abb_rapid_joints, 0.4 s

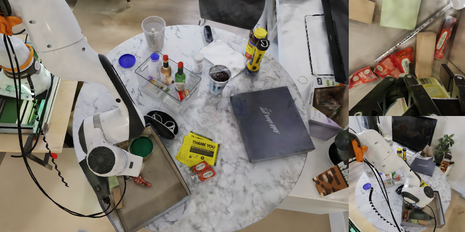R joints -16 39 -27 -117 39 134 -105, 396 -332 47, -6 26 -96, -54 80 25, 41. Camera 602 -595 974, -1 45 -89, 100 2 0
MoveAbsJ [-15.6,39.2,-26.5,-116.7,39.4,134.1,-104.7], vmax, fine, tool0;
g_MoveTo 40.5;

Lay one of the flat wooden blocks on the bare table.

MoveAbsJ [-16.7,39.9,-25.4,-116.0,41.0,135.0,-106.4], vmax, fine, tool0;
g_MoveTo 40.3;
